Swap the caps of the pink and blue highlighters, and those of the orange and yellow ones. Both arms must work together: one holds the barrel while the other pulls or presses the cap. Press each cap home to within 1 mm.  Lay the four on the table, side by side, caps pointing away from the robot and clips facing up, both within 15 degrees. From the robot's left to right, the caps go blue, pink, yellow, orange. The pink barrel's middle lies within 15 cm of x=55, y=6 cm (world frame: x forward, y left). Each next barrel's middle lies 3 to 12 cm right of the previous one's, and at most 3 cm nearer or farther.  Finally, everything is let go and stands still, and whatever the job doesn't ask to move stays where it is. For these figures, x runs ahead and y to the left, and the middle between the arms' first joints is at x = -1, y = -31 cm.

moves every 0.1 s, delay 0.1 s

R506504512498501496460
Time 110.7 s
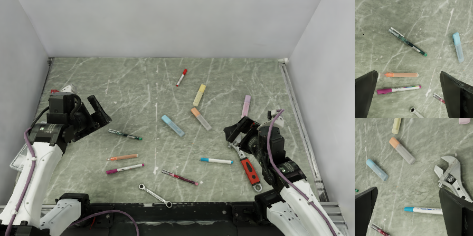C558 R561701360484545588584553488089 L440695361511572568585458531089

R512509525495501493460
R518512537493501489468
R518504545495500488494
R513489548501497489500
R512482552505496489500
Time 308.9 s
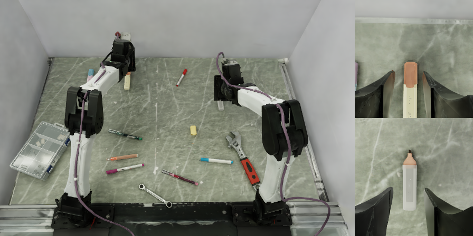C558 R557724419497572569600501504044 L450721456492555583600502508040

L540447465505500497500
L537458466505499497500
L522472477504498498500
L518479478503497498500
L520478477504497498500
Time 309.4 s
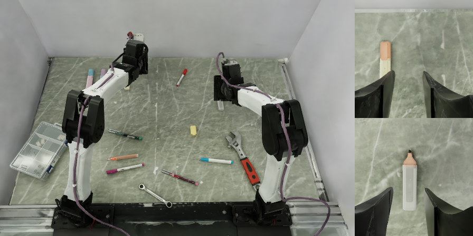C558 R557724419497572569600501504044 L466711443496555583600501504040

L525475472504497497500
L521469479506497497500
L527466479507498496500
L526470477506497496500
L526475473505497496500
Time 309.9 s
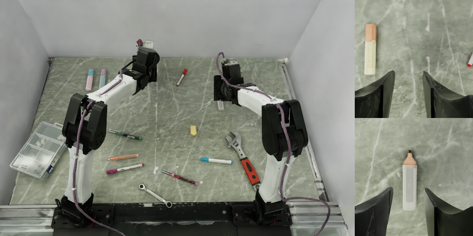C558 R557724419497572569600501504044 L475711433496556583600501504040

L520477479505497496500
L522477478505497496500
L523477476504497497500
L526478472504497497500
L520479477504497497500
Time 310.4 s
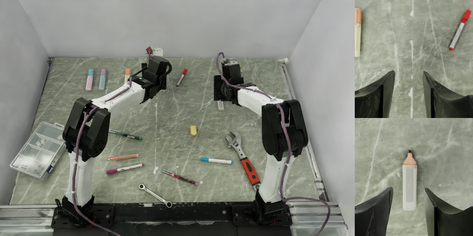C558 R557724419497572569600501504044 L486710423496556583600500505040

L522480475503497497500
L521482475503496497500
L524483470503496497500
L516483477503496497500
L520483474502497497500
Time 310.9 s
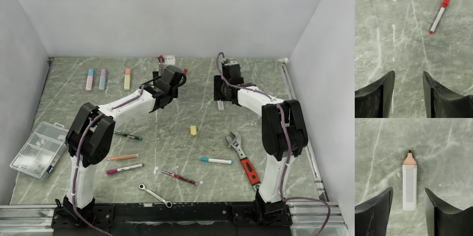C558 R557724419497572569600501504044 L497710413497556583600499504040

L520483474502496497500
L523484470502496497500
L515483478503495498500
L519485476503496498500
L519487475502496498500
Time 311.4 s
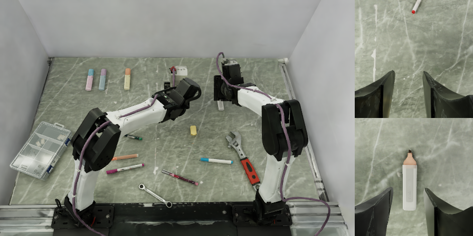C558 R557724419497572569600501504044 L508711401498557582600498503040

L523490472502496498500
L516489481502495498500
L519494480502496499500
L520500481501496500500
L521508479501496501500
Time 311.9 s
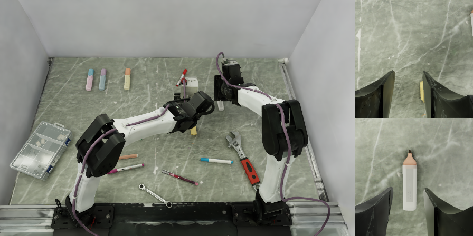C558 R557724419497572569600501504044 L516712390499557582600497503040

L516510484500496502500
L511514488500496502500
L506512495501496501500
L503510499502496501500
L501509501502496501500
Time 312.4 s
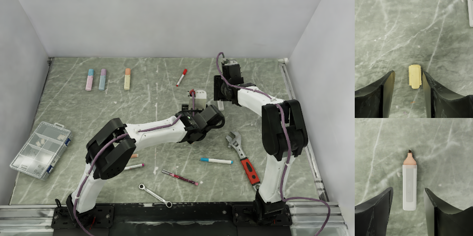C558 R557724419497572569600501504044 L522719382498559580600500503040

L501509501502497501500
L500509501502497501500
L501510501502497502500
L501510500502498502500
L501511500502498502500
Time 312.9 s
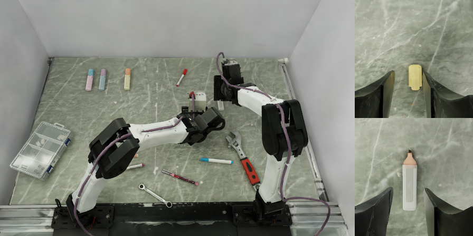C558 R557724419497572569600501504044 L522722382496560580600500505040

L501510500502498502500
L500506501502498501500
L499504501502498501500
L499502502502498501500
L499501502502498501500
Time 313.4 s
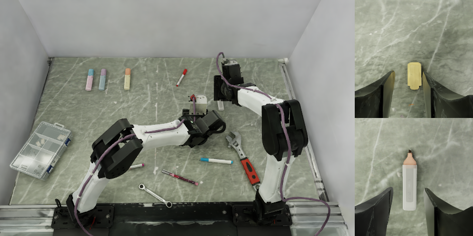C558 R557724419497572569600501504044 L523725382495560580600501505040

L499501502502498501500
L499501502502498501500
L499501502
hold
L501499502
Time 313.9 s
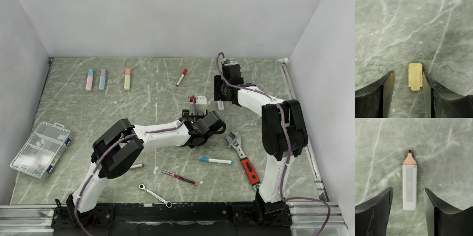C558 R557724418497572569600501504044 L522726382494559581600502507040

L501497501
L502497501
L502497501
L502497501
L502497501
L502497501
L502497501
L502497501
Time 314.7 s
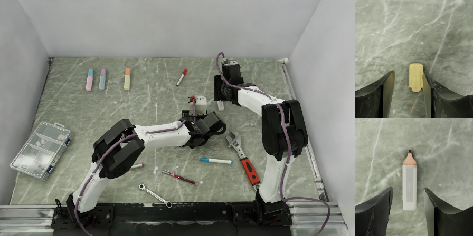C558 R557724418497572569600501504044 L522726382493558581600502507040

hold
hold
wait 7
R500506501 L502507497
R500513502501501500500 L506512496
R500518502 L507518495
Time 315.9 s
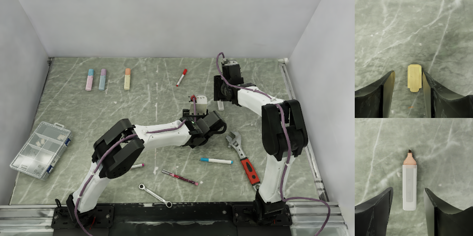C558 R557725419497572570600501504044 L523725382493558581600502507040

R500521502 L507520496
R500516502 L505514499
R500511503 L503510501
R500508504 L502509502
R501508504 L501510502
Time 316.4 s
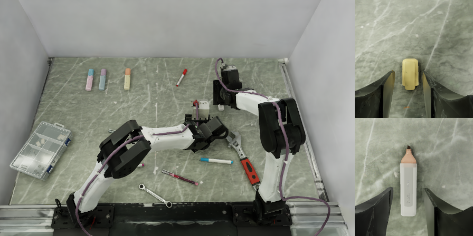C558 R557731418497572569600501504044 L525731381493559580600503506040

R501509503 L500513501
R501510502 L498515500
R501510502 L497515499
R501508501 L496514499
R501506501 L495512498
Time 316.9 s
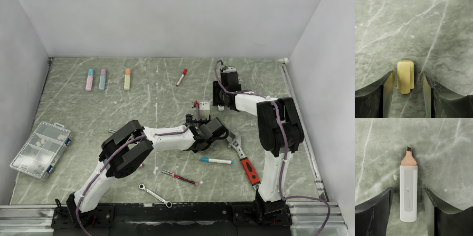C558 R557734419497572570600501504044 L526733381494559581600501506040

R501504501 L495510498
R501502502 L495509498
R502503502 L495509498
R502503501 L495509498
R501503501 L495508498
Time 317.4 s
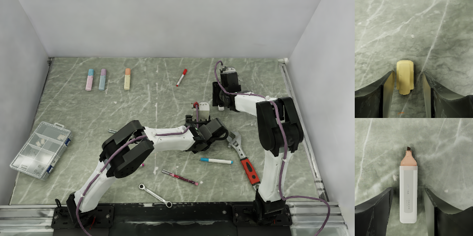C558 R557734419497571570600501504044 L526734381494559581600501506040

L497504499
L498502500
L498502499
L498502499
L498502499
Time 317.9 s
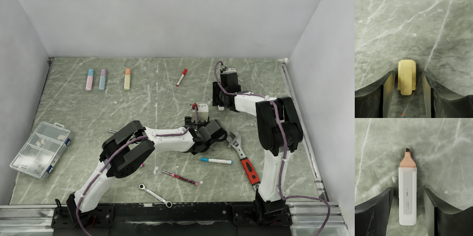C558 R557734419497571571600501503044 L525735381494558582600501507040

L498502499
L498502499
L498502498
L498502498
L499502498
L498502499
L498502499
L498502499
L499502498
L499501498
L499501498
L498502499
L499501499
L499501499
R501501499499500500460 L499502498499501501460
R500501499499500500460 L499501499499501501460
R499501498499500500469 L499501499499501501474
R499501498499500500478 L499501498499501501478
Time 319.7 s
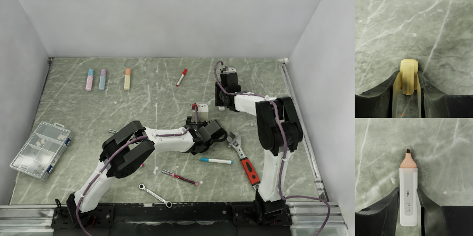C558 R557734419498571571600500502023 L525735381494558582600500508023

R499501498499500500478 L499501498499501501478
R500501498499500500478 L500501498499501501478
R499484502501500500490 L503484501501501498490
R498467505503500501490 L507467503502501496490
R494444505506500504490 L505446507502503491490
R490422506511501507490 L505426512502504485490
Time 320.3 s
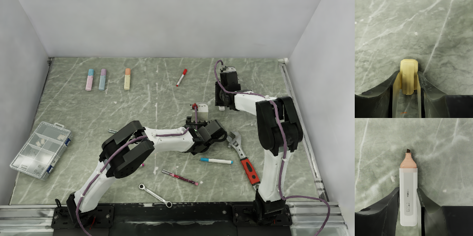C558 R558734419499573568600500502023 L524735380493559580600503506023

R490424508513501507490 L510427515504503483490
R481422503517503513490 L506430522504504478490
R472430495518504517490 L501443525502506476490
R472446490515504517490 L500457523501506478490
R468454483515505521490 L501456527501508473490
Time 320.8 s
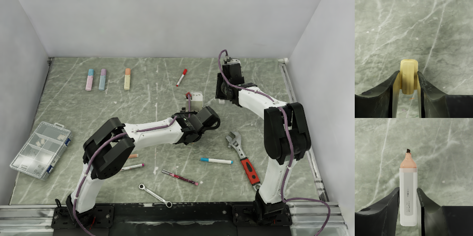C558 R554719417496569572600508497023 L521723381504565576600493501023

R466457483517507524490 L507450530502510468490
R462459481518509528490 L506447531501512465490
R458455482521510530490 L507442535502512463490
R458451486523512531490 L508442535502513462490
R461451487524513532490 L509444532503515462490
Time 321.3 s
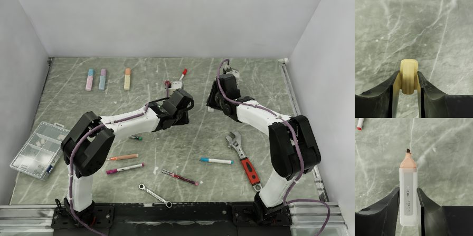C558 R543716404487563576595531490023 L513721387526571565595468497023

R463451488523514532490 L508446530503516463490
R464452487523514533490 L507445530503516463490
R464451488523515534490 L507442529504516463490
R465451486523515534490 L506443529504516463490
R466451486523516535490 L505447527503516464490
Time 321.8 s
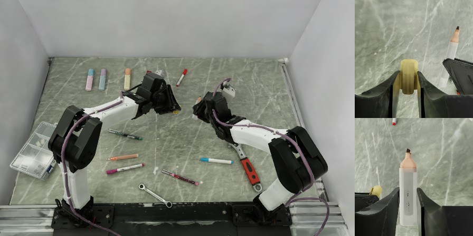C558 R528714393482550585580557483023 L507716395555565552579438493023

R467451485523516536490 L503453526502516465490
R469451485522517537490 L503457526501516466490
R471452485521517537490 L502453527502516466490
R472457485520517537490 L501447528504516465490
R474464483518517536490 L499445527505516465490
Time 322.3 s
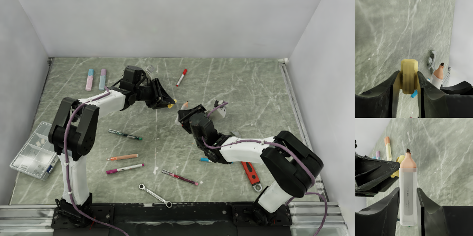C558 R513709384481531593556581485023 L503715400580549535554416497023

R475469482516518536490 L498450522504516466490
R476469481516518536490 L497456518502516468490
R476471483516519537490 L498463510501515469490
R475470486516518536490 L498466505501514471490
R482465493514516532490 L499465503504511477490
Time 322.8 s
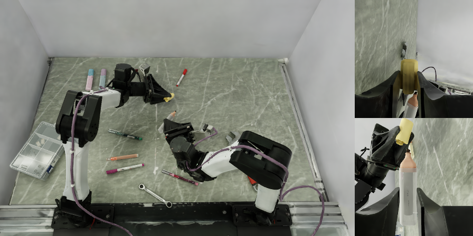C558 R499712374489516598530595488023 L501713405595523520522403506023

R489464504512513527490 L502467494507508483490
R496465513510510522490 L504470488509506488490
R496472516508508518490 L506475485509504491490
R495479514506505514490 L507476487509503492490
R497480512505504512490 L507475490510502493490
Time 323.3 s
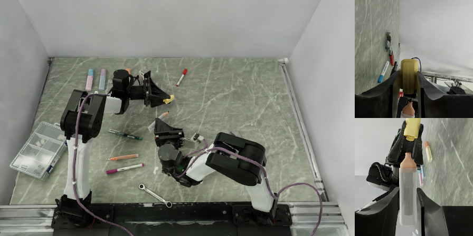C558 R492710375497506600511599494023 L501713401599510514508401513023

R497479510505504511490 L508474492511502494490
R497479509505503510490 L507474494512502494490
R497480509505503510490 L506473496512501494490
R498481509505503509490 L505473496512501494490
R498481509505503509490 L505473496512501494490
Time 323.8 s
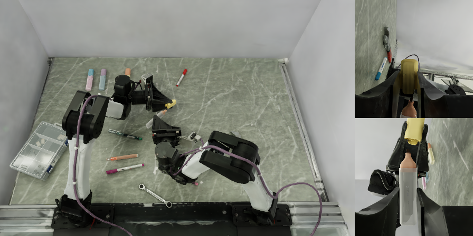C558 R490711378499505600508600495023 L503714397599507512506401515023

R499480507504502509490 L505473499512501495490
R500479505504502508490 L504472502512500495490
R501478503504502508490 L503472504512500496490
R501479503504501507490 L502472504512500496490
R501479503504501507490 L502473504512500496490
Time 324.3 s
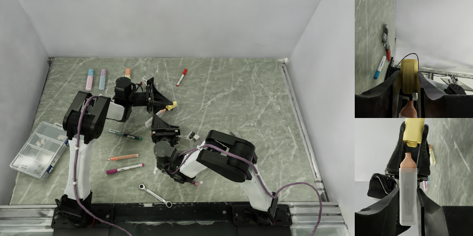C558 R490711379500504600506600496023 L504714395599506511505401515023

R501479502504501507490 L502473504512500496490
R501480502504501507490 L502473504512500496490
R501483501503501505490 L502475504511500496490
R501487501502501503490 L502479504510500497490
R501490501 L501486504507500498490
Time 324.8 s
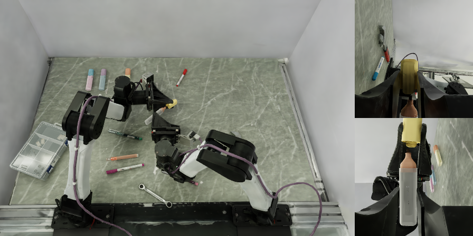C558 R490708380501502600501600498023 L504710395599504512503400509023

R500492500 L501493503504500499490
R500494500
R500496500 L500502501
L500503500
L500502500
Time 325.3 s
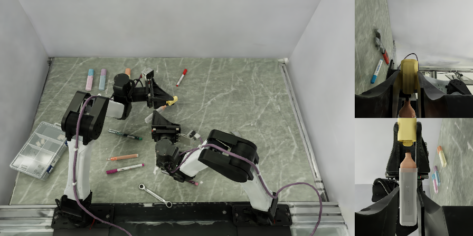C558 R490706380502501600499600499023 L505706396599501512501400504023

L500503500
L500503500
L500503500
L500503500
L500503500
L500503500
L500502500
L500502500
L500502500
L500502500
R503501503
R506501506500502500490
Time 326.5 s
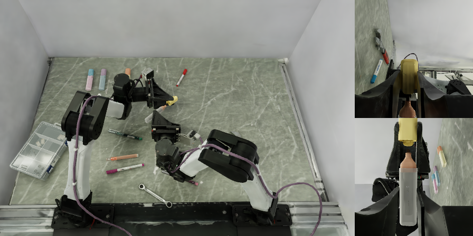C558 R490706380502501600500600499023 L505706396599502512501400504023

R509501509
R510501510500503500490
R509501509500503500490
R508501507
R506501505500502500490
